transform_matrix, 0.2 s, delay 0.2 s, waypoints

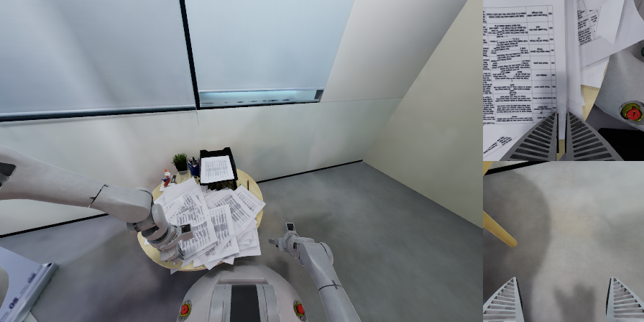R 425 -227 -89, 49 0 -87, -2 -100 -1, 119. L 298 286 30, 4 -5 -100, -90 -43 -1, 10. Base. Camera 47 24 756, 82 -2 -58, 0 -100 2
right matrix: 0.873 -0.017 0.487 0.425 -0.020 -1.000 0.000 -0.227 0.487 -0.010 -0.873 -0.089; gripper: 0.119
left matrix: 0.426 -0.904 0.036 0.298 -0.903 -0.428 -0.047 0.286 0.058 -0.012 -0.998 0.030; gripper: 0.010
base: 0.000 0.000 0.000

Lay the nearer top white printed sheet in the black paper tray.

right matrix: 0.873 -0.017 0.488 0.425 -0.020 -1.000 0.000 -0.227 0.487 -0.010 -0.873 -0.089
left matrix: 0.428 -0.903 0.039 0.298 -0.902 -0.430 -0.045 0.288 0.058 -0.016 -0.998 0.030; gripper: 0.001
